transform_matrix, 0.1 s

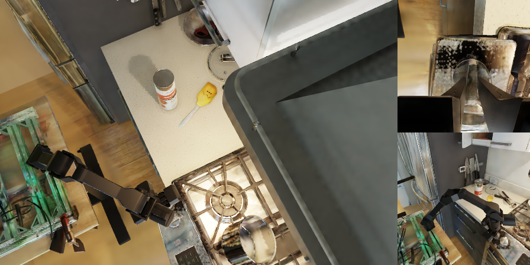R 277 -395 45, 32 -3 -95, 94 -13 32, 11. Camera 289 -611 1466, 17 24 -95, 82 -57 0
matrix: 0.130 0.940 0.316 0.277 0.991 -0.125 -0.035 -0.395 0.007 0.317 -0.948 0.045; gripper: 0.011

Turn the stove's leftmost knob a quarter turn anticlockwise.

matrix: 0.123 0.941 0.316 0.279 0.992 -0.120 -0.028 -0.395 0.011 0.317 -0.948 0.045; gripper: 0.045
